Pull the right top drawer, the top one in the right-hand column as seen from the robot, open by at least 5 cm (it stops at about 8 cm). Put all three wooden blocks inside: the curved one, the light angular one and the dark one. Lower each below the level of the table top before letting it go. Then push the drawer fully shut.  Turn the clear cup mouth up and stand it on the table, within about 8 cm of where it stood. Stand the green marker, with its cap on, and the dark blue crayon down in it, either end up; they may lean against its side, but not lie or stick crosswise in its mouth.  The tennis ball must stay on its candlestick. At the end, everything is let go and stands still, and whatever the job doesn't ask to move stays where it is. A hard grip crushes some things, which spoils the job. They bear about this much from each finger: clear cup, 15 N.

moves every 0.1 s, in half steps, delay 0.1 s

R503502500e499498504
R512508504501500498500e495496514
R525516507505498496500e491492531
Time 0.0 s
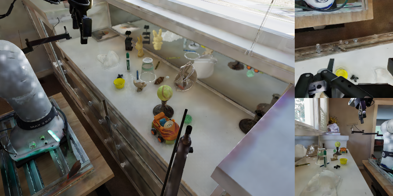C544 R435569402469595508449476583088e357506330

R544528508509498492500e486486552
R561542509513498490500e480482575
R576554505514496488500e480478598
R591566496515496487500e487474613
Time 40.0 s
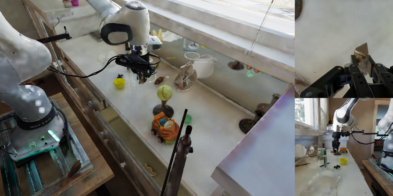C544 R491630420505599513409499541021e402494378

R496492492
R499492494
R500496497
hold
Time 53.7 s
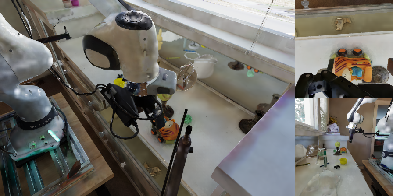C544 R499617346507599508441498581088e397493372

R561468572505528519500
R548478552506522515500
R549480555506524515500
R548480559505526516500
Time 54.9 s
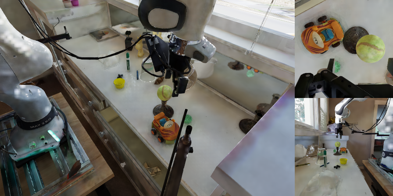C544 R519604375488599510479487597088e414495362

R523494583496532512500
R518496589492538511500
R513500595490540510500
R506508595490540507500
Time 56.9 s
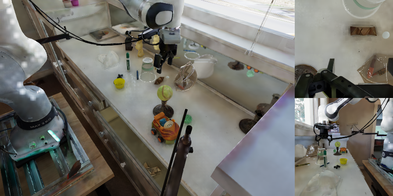C544 R516621428496600502561501579088e430502366

R484540531498516493500
R484536528499514494500
R485532523499512494500
R486528522499510494500
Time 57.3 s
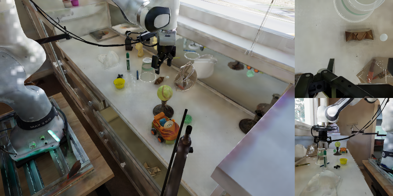C544 R515625432499600501567500574088e432503367

R487528520499510494500
R485528519498510496500
R485526519500508497500
R486522515500506497500
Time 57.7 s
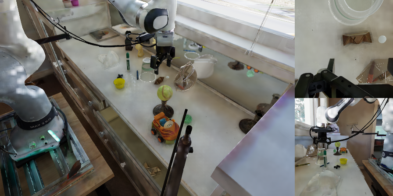C544 R515627434501600500570499571088e433503368

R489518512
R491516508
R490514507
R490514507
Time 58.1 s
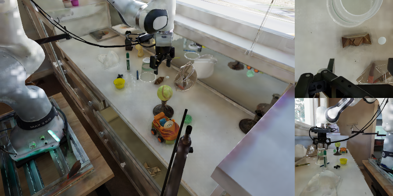C544 R515628435501600500571499570088e433504369

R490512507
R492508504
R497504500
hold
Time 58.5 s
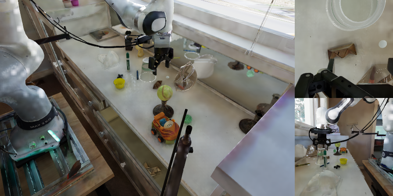C544 R513630436502600500571499570088e433504369

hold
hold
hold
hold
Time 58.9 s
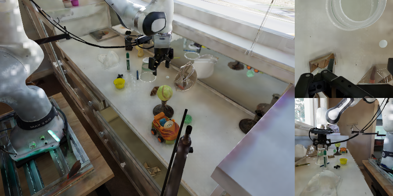C544 R513630436502600500572499570088e433504370

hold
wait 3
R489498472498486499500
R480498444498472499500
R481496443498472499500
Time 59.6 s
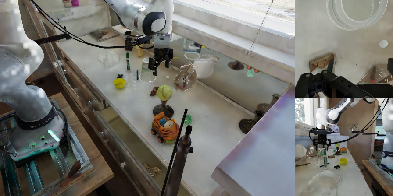C544 R513630435502600500570499571088e433503369

R475494433498470499500
R472492441500470500500
R471492453500474500500
R472492458502476501500
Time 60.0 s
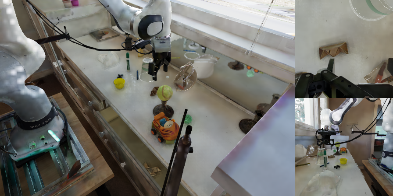C544 R512630426504600498560499580088e428501368

R474494465502480501500
R476494469502482501500
R478494473502484501500
R480494477503484502500
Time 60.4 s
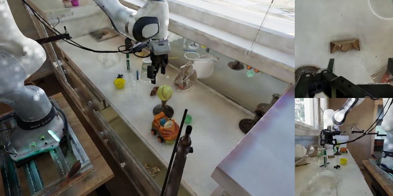C544 R509630420505600497552500585088e424499368

R482494481503486502500
R483494482503486502500
R485494483502488501500
R487494488503490502500
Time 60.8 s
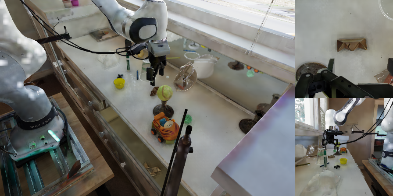C544 R508630417505600497547501588088e422498368

R488494493503492502500
R490494497504494501500
R492494501504494501500
R492496501503496502500
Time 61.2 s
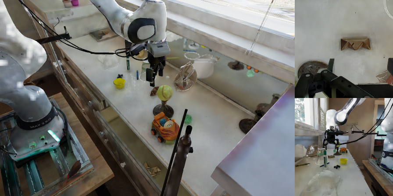C544 R507630415505600496545501589088e420497368

R492496501
R494496501
R496496499
hold
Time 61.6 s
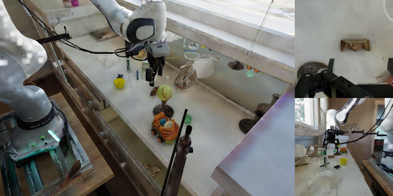C544 R507630416504600498544500590088e420497368

hold
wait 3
R501526498
R501552498
R503572500
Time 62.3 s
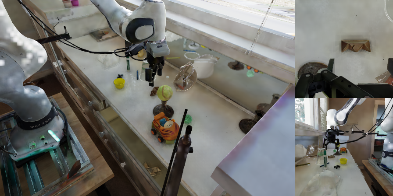C544 R506630415504600498543500590088e420497368

R510584503
R512586507
R513582512
R513568515
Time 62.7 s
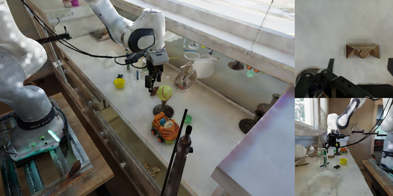C544 R505639413503600497542501591088e426499366

R512556517
R515538517
R516526515
R516518515
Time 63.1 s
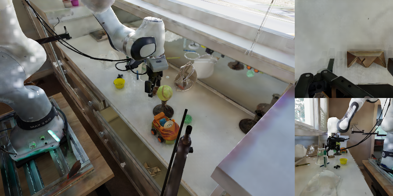C544 R505645414502600498542501591088e431502365

R516516512
R515516514500504497460
R512516511501504498460
R508514509501502498460
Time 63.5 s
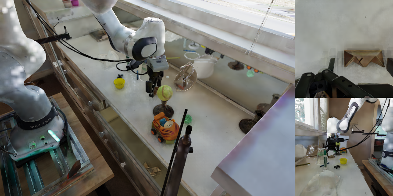C544 R506646415504600498543501590081e432503365

R505508504501502498460
R503504500500500500460
R498504499500500500460
R497504500500500500460
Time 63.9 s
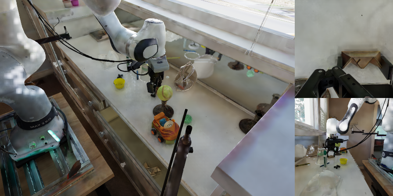C544 R507647415504600498544500590064e434504365

R496504499502500501460
R496504499
R496502499
R496502499
R496502499
R496474495
R498446489
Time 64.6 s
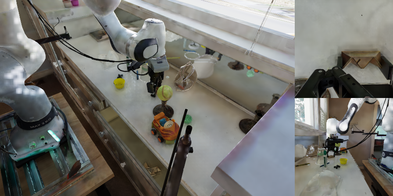C544 R507647415504600498544500590064e434504365

R501410473
R504376452
R499390452494496498490
R490418460491496498490
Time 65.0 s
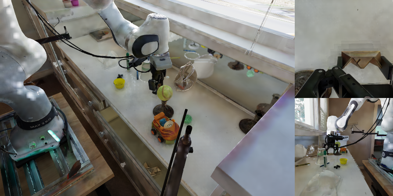C544 R510639414503600502546497589064e430501364

R478452476490494500490
R474474485493496502490
R477482487495496504490
R481480488496496502490
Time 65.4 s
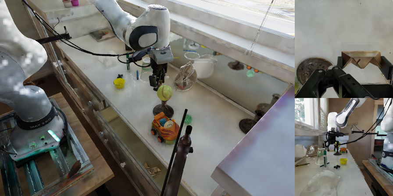C544 R510633411504600500545498589064e423498366

R486480489
R492482491
R495488494
R497494498
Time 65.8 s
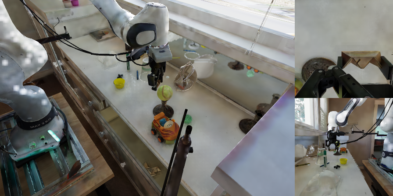C544 R508631410504600498544500590064e420497366

hold
R502504501
R503504502
R505504504
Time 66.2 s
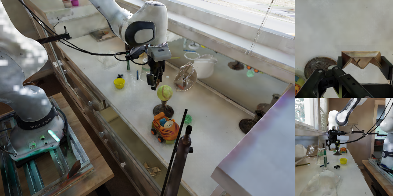C544 R507630409504600498544500590064e418497367

R505504504
R504504505
R504504505
R504504505
R504504505
R482506484503494500490
R462510464504488501490
R449510448506484499490
R439508431502482497490
R435504420500480493490
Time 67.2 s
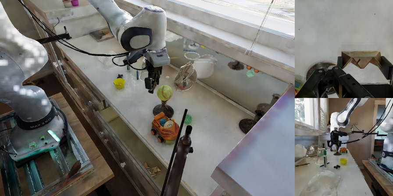C544 R503633406501600502539497592064e417496367

R438500420499480492490
R441500412499480492490
R446500406499480492490
R453500409499482492490
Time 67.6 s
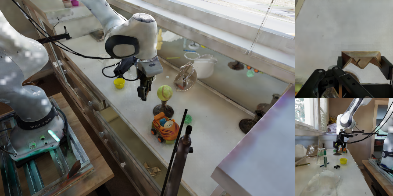C544 R494636396500600506529494596064e409494369

R457502407500482490490
R459502409500482490490
R464502415500482490490
R467504415500482490490
